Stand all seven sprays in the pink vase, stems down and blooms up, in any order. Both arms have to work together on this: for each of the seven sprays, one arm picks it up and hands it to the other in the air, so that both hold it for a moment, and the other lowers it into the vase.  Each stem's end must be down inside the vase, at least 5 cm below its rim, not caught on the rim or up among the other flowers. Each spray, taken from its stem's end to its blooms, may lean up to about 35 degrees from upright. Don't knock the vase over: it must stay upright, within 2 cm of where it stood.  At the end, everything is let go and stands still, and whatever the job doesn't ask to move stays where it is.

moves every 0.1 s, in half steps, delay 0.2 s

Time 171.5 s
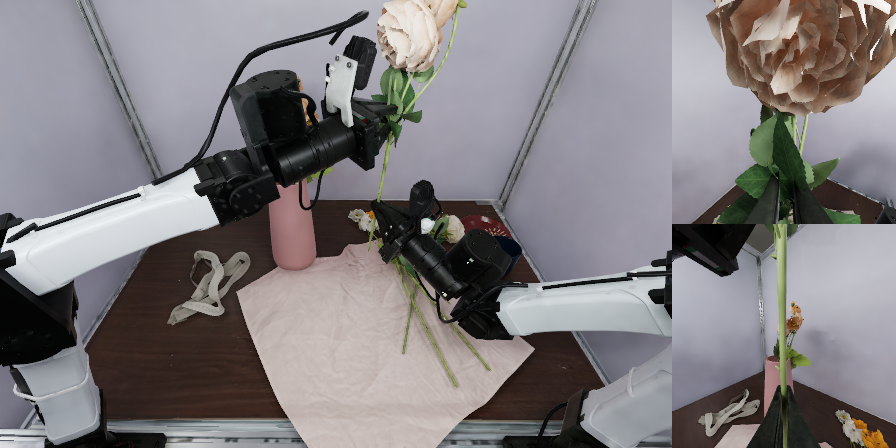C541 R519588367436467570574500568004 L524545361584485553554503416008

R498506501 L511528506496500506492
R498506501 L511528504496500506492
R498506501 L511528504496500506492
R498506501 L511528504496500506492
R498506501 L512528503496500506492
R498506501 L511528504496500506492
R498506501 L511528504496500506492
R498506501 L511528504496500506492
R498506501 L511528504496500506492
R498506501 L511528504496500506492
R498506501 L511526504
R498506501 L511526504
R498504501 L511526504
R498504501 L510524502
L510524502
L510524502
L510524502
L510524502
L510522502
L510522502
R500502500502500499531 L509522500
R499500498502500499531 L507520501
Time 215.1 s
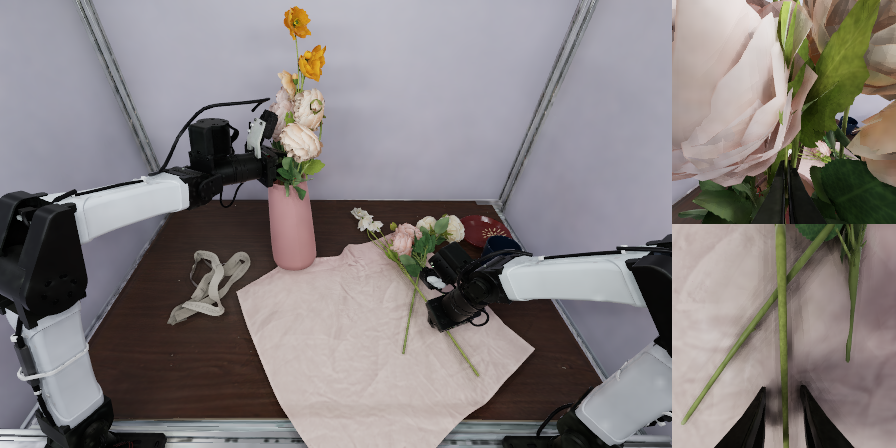C541 R564666353486595530593502536033 L478593411579516560561493421002

L501524497
L501520497
L501522497
L501520497
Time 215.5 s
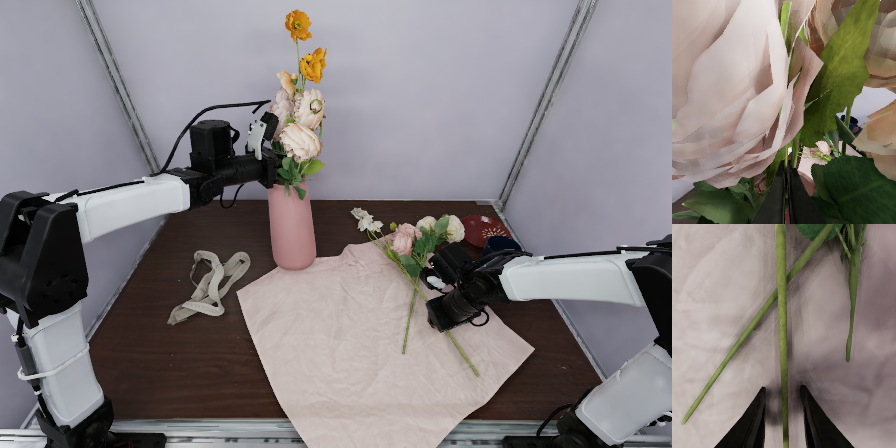C541 R564666353486595530593502536033 L478594411579517559561492421002

L501520497
L501520497
L501520497
L501520497
L501520497
L502516499
L502510499
L502504499
hold
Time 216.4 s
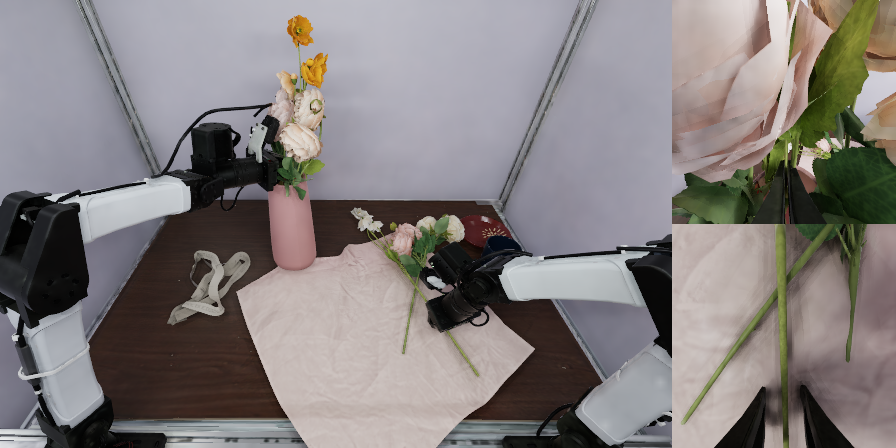C541 R564666353486595530593502536033 L478596411578518559561492421002

hold
hold
R500500500500500500466 L501500497500502500530
R500500500500500500466 L501496497500502500531
R500500500500500500481 L501490497500502500525
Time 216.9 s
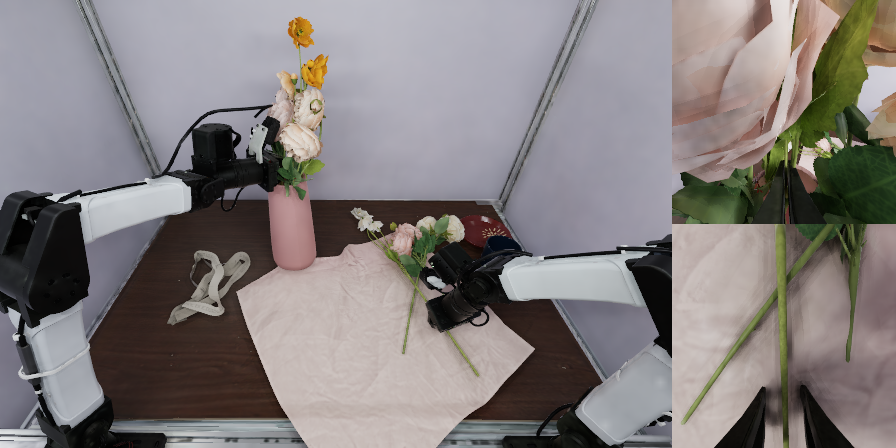C541 R564666353486595530593502536033 L478596411578519559561492421002

L500484500
L498478501
L498472501
L483470492
